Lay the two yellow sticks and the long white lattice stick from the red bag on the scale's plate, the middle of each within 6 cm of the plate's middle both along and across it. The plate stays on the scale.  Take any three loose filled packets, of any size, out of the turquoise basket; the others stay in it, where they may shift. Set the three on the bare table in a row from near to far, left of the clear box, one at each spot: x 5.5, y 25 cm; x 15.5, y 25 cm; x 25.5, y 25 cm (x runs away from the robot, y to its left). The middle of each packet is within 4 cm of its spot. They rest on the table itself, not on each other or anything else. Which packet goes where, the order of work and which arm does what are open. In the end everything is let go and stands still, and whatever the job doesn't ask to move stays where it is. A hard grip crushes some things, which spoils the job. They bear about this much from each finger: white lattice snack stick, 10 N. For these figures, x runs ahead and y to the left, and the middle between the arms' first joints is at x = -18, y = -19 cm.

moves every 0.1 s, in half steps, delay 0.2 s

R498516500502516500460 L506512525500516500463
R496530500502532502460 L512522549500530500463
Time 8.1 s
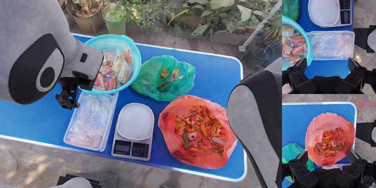C568 R571620282501600501481501402085e550538164 L460626300497600496478496403085e437537189

R496542498504536502460 L517530565498534498466
R496538500504536502460 L517528563498534498476
R496536502504536502463 L516522557500534498485
R496536500504536502472 L516524557500534500494
R498538500504536500481 L516526559500534500500
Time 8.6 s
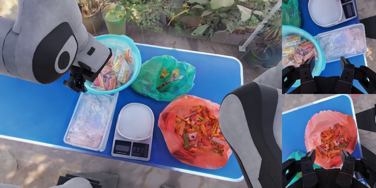C568 R570628281500600503454502411050e547538165 L464632313497600497451496413051e438532203

R498538500504536500490 L515526561500534498500
R498538502504536502500 L516524559500534498500
R500538502504536502500 L516524557500534498500
R504538502502536502500 L518526557500534498500
R502538502502536502500 L518528557500534498500
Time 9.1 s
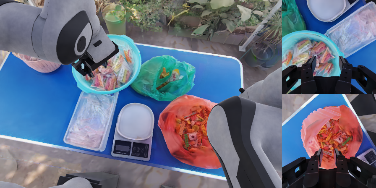C568 R569638281499600506426504433026e544537166 L468638328497600498426497433048e442530221

R504538502504536502500 L516528559500534498500
R504538502504536500500 L516528559498536498500
R506538500504536500500 L516532557498534498500
R506536502504536502500 L516534555500534498500
R510538503504536502500 L516534553500534498500
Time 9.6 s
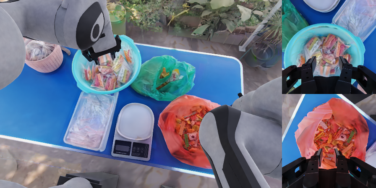C568 R570648281500600509408503462026e542536171 L472646343498600499408498461048e447532238

R510538503502536502500 L516536551500534498500
R510536503502536502500 L516538553500534500500
R510536503504536502500 L514542551500534498500
R514536503504536500500 L512546547498534498500
R514534501504532500500 L509544541500532498500
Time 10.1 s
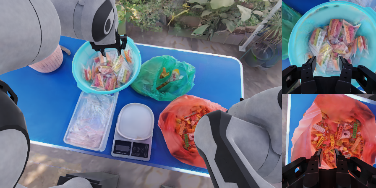C568 R573657281501599511400501496026e541534178 L476656356498600500400498493048e453537253

R510520503502520500500 L508530525500520498500
R506516502502516500500 L509524517500514498500
R506514502502518500500 L505522514500516500500
R508518501502516502500 L503528518500516500500
R506512500500510502500 L503518510500510500500
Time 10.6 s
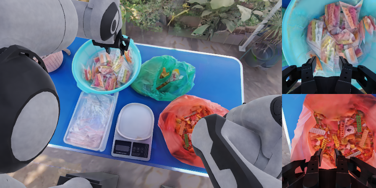C568 R575663281503599514402500520026e541532185 L478664364499600500401499516048e456542263

R506510502e497498520 L502510506
R508512503e498498524 L502508504
R510516503 L502516504
R510516503 L502516506
R508512503 L502514506
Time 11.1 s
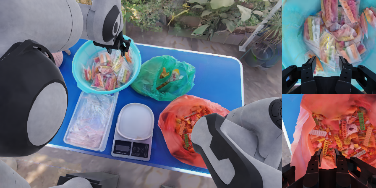C568 R577666281503599513403500526026e542531190 L478669366499600500402499522048e457544266

R510512503 L502512504
R508510503 L502512504
R504506502 L502506502
hold
hold
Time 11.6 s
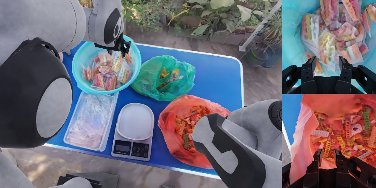C568 R579669281503599513403499526026e545531195 L478672367499600500402499522048e457546269

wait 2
R502518502 L500520500498500498490
R502534504 L500536500498498498490
R502536504 L500536502500498500493
R502526504 L502526502
R500516504 L502518500502498500500
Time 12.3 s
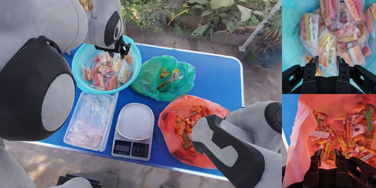C568 R579673281503599513403499526026e547530200 L478676367500600499402500521038e457548271

R498520502 L500522500
R500520502 L500522502
R502516504 L500514502500498500500
R500510504 L500508502
R500510502 L500510502
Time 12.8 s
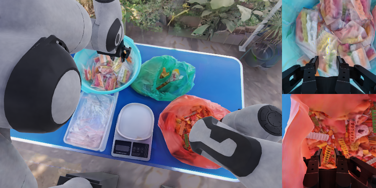C568 R579678282503599513403499526026e552530207 L478682366500600500402500520038e458550273

R500512500 L502512502
R500512500 L502512502
R500510502 L502510502
R500504502 L500504502
hold
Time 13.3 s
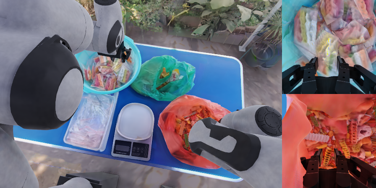C568 R579681282503599513403499526026e554531211 L478684366500600500402500520038e458551274

hold
hold
R498502500500500500474 L500500500500500500462
R498502500500500500474 L500500500500500500462
R500500500500500500478 L500500500500500500465
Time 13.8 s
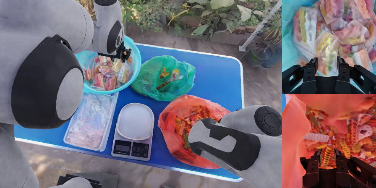C568 R579681282503599513403499526024e555531211 L478684367500600500402500520037e458551275

R502500500500500500487 L500500500500500500474
R500500500500500500489 L500502500500500500476
R500500500500500500489 L500502500500500500476
R500480500500500500489 L500478500500500500476
R498458498 L500452500
R496444494 L500434498
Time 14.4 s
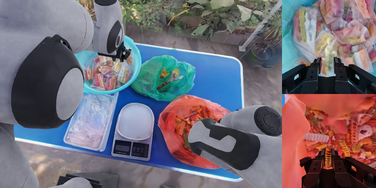C568 R579681282503599514403499526012e554531210 L478684367500600500402500520024e458551274

R495446490 L498438496
R499474492 L498472498
R498492496 L498494498
R498504498 L498504500
hold
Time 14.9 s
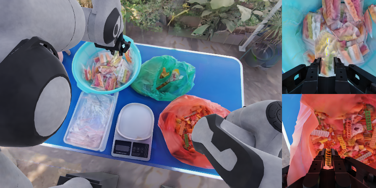C568 R579670281503599513403500526012e545530197 L479672367500600500402500520024e457546269

hold
hold
hold
hold
hold
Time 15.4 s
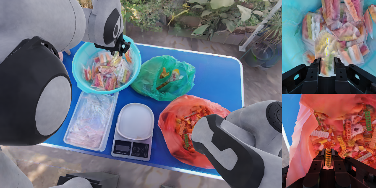C568 R579671281503599513403500526012e545530197 L478672367500600500402500520024e456546268

R474496502500492500490 L491472491500488500490
R450494504500484500490 L483446481500478500490
R448494502500486500490 L482440477500482500490
R460494499500482500490 L476454470500480502490
R464494499500474500490 L469466466500476502490
R466494501500478500490 L470468466500482500490
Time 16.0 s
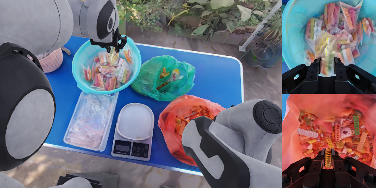C568 R570670282502599514401500515012e545531194 L475662364500600500400500506024e454541262

R466492499500478500490 L465474459500482500490
R466494499500474500490 L459490453498476500490
R468494500500478500490 L461498457500480500490
R468494500500478500490 L459496459502482500490
R464496501500474500490 L457500453500478500490
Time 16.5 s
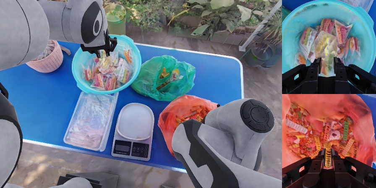C568 R561669282499599514400500492012e545531191 L466657354500600499401499485024e450536251

R466494501500478502490 L461502455500482500490
R466494503500478502490 L459498457502482500490
R466496503498474500490e494502498 L459500455502476500490
R466496503500478500490e492502499 L461502457500480500490
R465498505500478500490 L459500457500482500490
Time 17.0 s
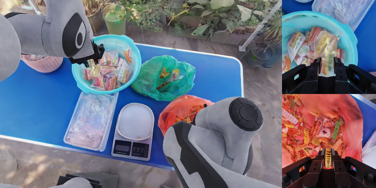C568 R552668283495599514405500469012e546531189 L455656342500600500406499466024e446532241

R465498507500474500490 L459500455500478500490
R465498507498478500490 L461500457500480500490
R467500508498478500490 L459500457502480500490
R467500508500474500490 L459500455502478500490
R465500507500478500490 L461502455502482500490
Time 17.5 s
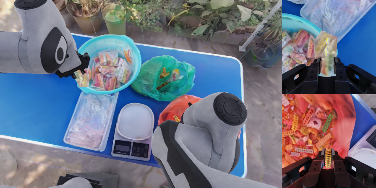C568 R542668284493599512414500449012e546531191 L444656331500600499414499449024e441530231

R467500510500478500490 L459504455500482500490
R467502512500472500490 L459510455500478500490
R467502512498478500490 L461510459500480500490
R469502514498478500490 L461512459502480500490
R467502516500472500490 L459518457500478500490
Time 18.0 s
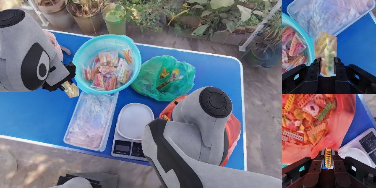C568 R533668287490599510429500430012e547530195 L433657319500600499426499433024e439530221

R467502514500478500490 L463520459500482500490
R469504516500478500490 L463522459502482500490
R469504516500472500490 L465524459502478500490
R469504518498478500490 L467526461500480500490
R473504518498478500490 L465528463500480500490
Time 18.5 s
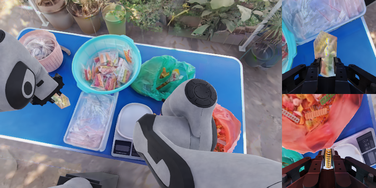C568 R525669290488599508447500415012e548530202 L423662309500600499441499419024e438530215

R471506518500474500490 L463530463502478500490
R471506518500478500490 L465532465502482500490
R471506518500478498490 L467534463502482500490
R470506520500472498490 L465534463500478500490
R471504518500476500490 L467532465500480500490
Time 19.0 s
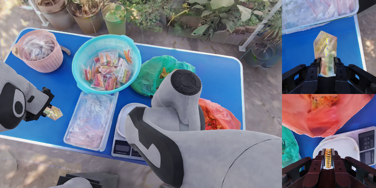C568 R517671294486599505467500406012e548531211 L413670298500600500457500409024e438530215

R473510518498478500490 L466536467500480500490
R473512518498474500490 L470542470500478500490
R473512516498478500490 L470542470500482500490
R477522514500490500490 L483538481502490500490
R483530509 L492532493502496500490
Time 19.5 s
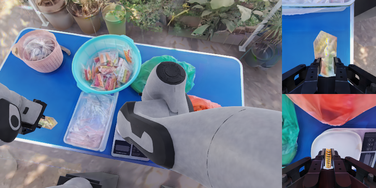C568 R509673299486599501490500401012e548533220 L404679289500600499477499403024e436530221

R483534507500498500490 L496534496500496500490
R487526507 L496530498
R491516509 L496520500
R492512505 L496516498500498500490
R492512503 L496514498
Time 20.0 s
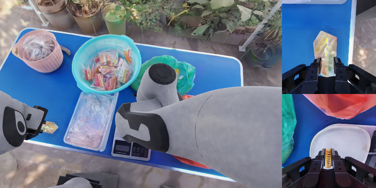C568 R505681301485599500494499400012e548536230 L402687287500600499481499402023e433531233

R494510506500498498490 L498512500502498500490
R496510506 L498512500
R500512504 L500514498
R502512502 L500514500
R500506502 L500508502
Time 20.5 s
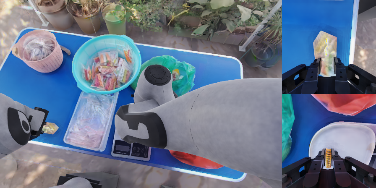C568 R504684302486599500495499400012e548538233 L402690286500600500483500402023e433532238

hold
R500496502
hold
hold
hold
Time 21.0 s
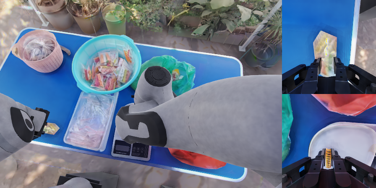C568 R504685302486599500495499400012e548539235 L402692287500600500483500402023e433533241

hold
hold
hold
hold
R500500500500500500514 L502500500500500500525
R500500500500500500512 L502500500500500500525
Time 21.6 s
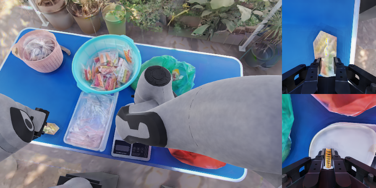C568 R504685302486599500494500400012e548538235 L402692287500600500483500402023e433533241

R500500500500500500511 L500500500500500500525
L500500500500500500517
R498480500 L500466500500500500508
R498460498 L500430500
R506438494498508498500 L508408505500516498500e514482341
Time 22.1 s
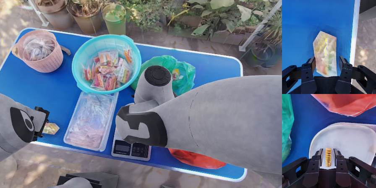C568 R504685302486599500495500400023e548538233 L402691287500600500482500402048e433533238

R515432491494514496500 L516414507500532496500
R525450486491518491500 L540450523500534494500
R527470484489522489500 L549468536500532496500
R521490488493516491500 L538480529500522498500
R525494488493516491500 L536480529500520498500
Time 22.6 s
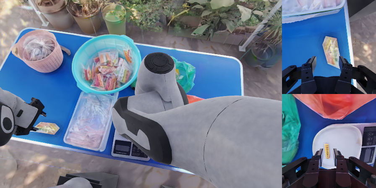C568 R507671300491600497483495402023e548533220 L407673291503600502462502408048e435531211

R532494480491522489500 L542476531500528496500
R529496484493516491500 L540480529500522496500
R527496486495514492500 L538480529500522496500
R530498480491520489500 L540478531502528496500
R529496484493516491500 L540480529500522496500
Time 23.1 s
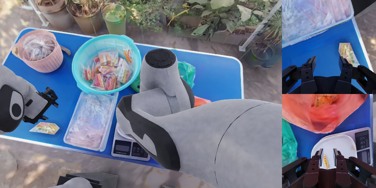C568 R514669296498600490466491406023e549532217 L418668299506600501442504419048e434531209

R527496486494516494500 L538480531500522498500
R532498480493522491500 L542480533502528498500
R527498482493516491500 L540482531500522498500
R527496488493516491500 L540486531500522498500
R531498486491520489500 L541488535500528496500
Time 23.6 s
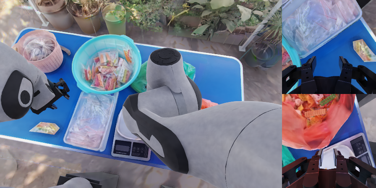C568 R522669291504599483450487414023e549532215 L428663306509600502425508434048e432531210

R531498490493516491500 L542488531500522496500
R529498494492516493500 L540492531500522498500
R531500488491520491500 L541494535502528498500
R529500492493516491500 L540496531500522496500
R528502498493516491500 L539498535500522498500
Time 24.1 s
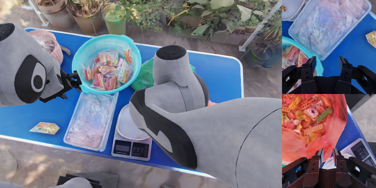C568 R531668287509596474434486426023e550531215 L441659315512599501411511455048e433531217

R533502494491520491500 L543498537502528496500
R530502498492516493500 L542498533500522496500
R530502502492516493500 L542504533500522498500
R530504498491520489500 L541502537500530498500
R530504502492516493500 L542500533500522496500
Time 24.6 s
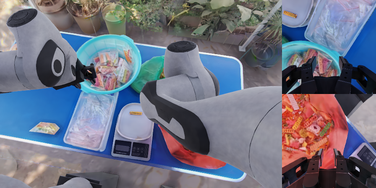C568 R539668286512593466422488439023e552532218 L453658324514599499404514476048e436530227

R532504506492516493500 L541506535500522496500
R532504502491520489500 L543508537502528496500
R528504504491514491500 L540508531500522498500
R529506508492516493500 L542514533500522498500
R534504505491522491500 L543516535502528496500
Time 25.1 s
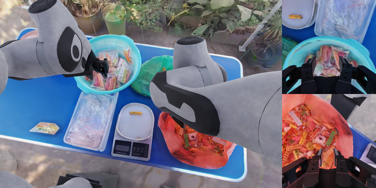C568 R548668286513589456411491455023e554533223 L465659332517599497401517500048e443531237

R530504506492516493500 L540514533500522496500
R529506510492516493500 L542522533500522498500
R527506508491518489500 L540524533502528496500
R527504508490516493500 L536524529500522498500
R525506512494512496500 L532524524500518498500
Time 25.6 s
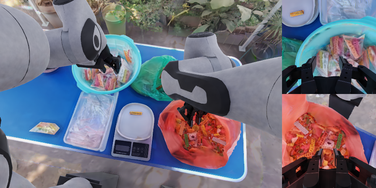C568 R556669287512585448404496471023e557536230 L475663340518598494405519524048e452534247

R521504508496510496500 L524516522500516498500
R522504506496508496500 L523516520500514498500
R516506507496506498500 L517514515500510500500
R514506505 L513512513
R510504505 L509510509
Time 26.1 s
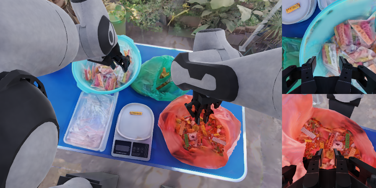C568 R563669288511581443402500482023e560538234 L483668346518598492410520539048e458538255

R512502505 L509510511e491506517
R512504505 L511510511e489506517
R512504505 L505508510
R510506503 L507510509
R510504505 L512510507
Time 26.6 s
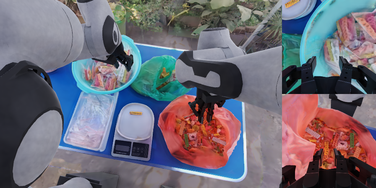C568 R567669289511581442402500483023e561539236 L486670348519598492410520539048e458540258

R504504504 L506506506
R500504502
R498504500
R498504500
R498504502
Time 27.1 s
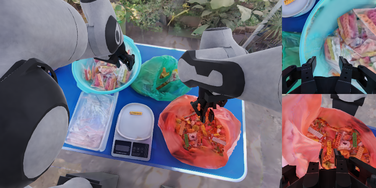C568 R568670290511581442402500482023e562539236 L487672349519598492410520539048e459541260

R498504502
hold
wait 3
R499516490 L500520498500502500485
R501528484500502500500 L500536498500502500485
R501528484 L500536500500500500488
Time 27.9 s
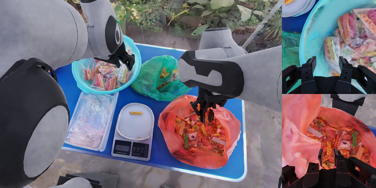C568 R568670290510581442402500482023e562539237 L487672349518598491410520540047e459541260

R503520490 L500524502
R503514492 L500514502e483504515
R503518488 L500520500e479506516
R503516490 L496520500
R502512494 L500516498
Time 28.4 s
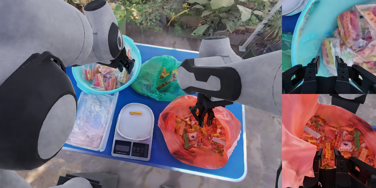C568 R568676287510581442401500483023e562540238 L487679349519598491411521540033e460544264

R502506496 L504508498
R502510498 L500508500
R502512498 L498510500e479504510
R502510500 L500510500e475504512
R502508500 L496510502
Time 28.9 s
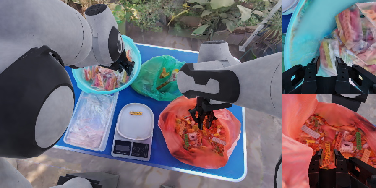C568 R568679285510581442401500483023e563541239 L487683349518598491411521540033e458545267

L500504500
L504502498
hold
hold
hold
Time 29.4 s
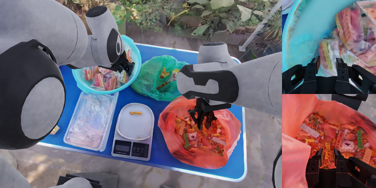C568 R568680285510581442401500483023e563541240 L487684349518598491411520540033e455546269

hold
R500500500500502500478 L500500500500502500467
R500500500500502500478 L500498500500502500467
R500500500500500500481 L500498500500500500470
R498500500500500500489 L500500500500500500479
R500500500500500500489 L500500500500500500480
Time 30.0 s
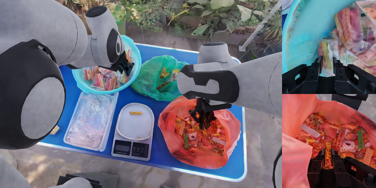C568 R569680285510581442401500484011e563541240 L487684349518598491411520540021e455545268

R500500500500500500489 L500500500500500500480
R500480504 L500476500500500500480
R499462510 L500452500
R497448520 L500434498e474474466
R492452523 L498440498e474478468
R495476514 L494472500
R498494502 L498496500
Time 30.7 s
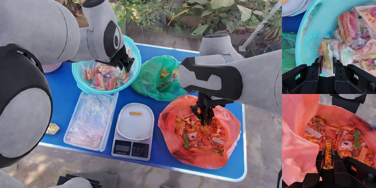C568 R568673289510581442401500483011e562540238 L487674349519598491411521540020e453542264

R500502496 L502506498
hold
hold
hold
hold
